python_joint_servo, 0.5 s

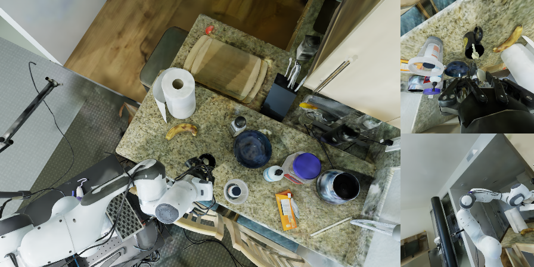R joints 4 -19 -16 -137 28 148 -41, 562 -79 209, 57 21 -79, -16 98 14, 50. Camera 477 -153 1274, 12 18 -98, 84 -54 1
arm.servo_j([0.078, -0.336, -0.283, -2.392, 0.494, 2.586, -0.709])
arm.gripper.move(0.050)

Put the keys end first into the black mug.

arm.servo_j([0.115, -0.278, -0.295, -2.308, 0.529, 2.570, -0.751])
arm.gripper.move(0.011)
